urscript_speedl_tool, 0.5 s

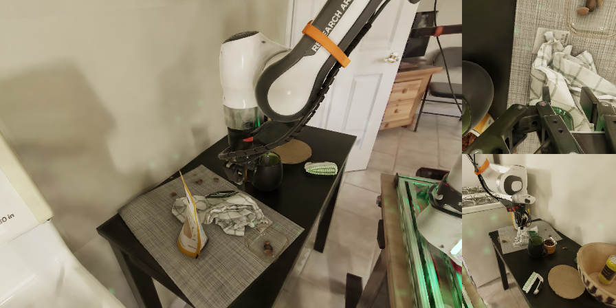R 21 410 508, 2 100 -1, -63 0 -78, 39. Camera 542, -2 54 84, 100 4 0

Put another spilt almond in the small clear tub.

speedl(in_tool([-0.108, -0.041, 0.015, 0.02, 0.03, -0.23]), a=5)
rq_move(145)
